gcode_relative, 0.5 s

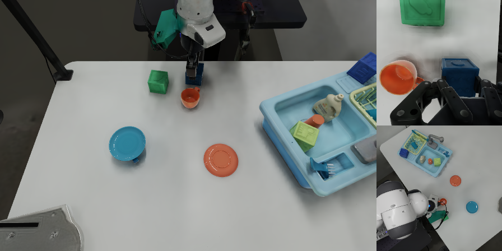R 342 -115 38, 0 0 -100, -99 17 0, 46. Camera 813 -144 558, -46 1 -89, 3 100 0

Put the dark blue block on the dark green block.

G91 G1 X2.9 Y-11.5 Z31.0 A-0.4 B-0.1 C-11.7 S6.0
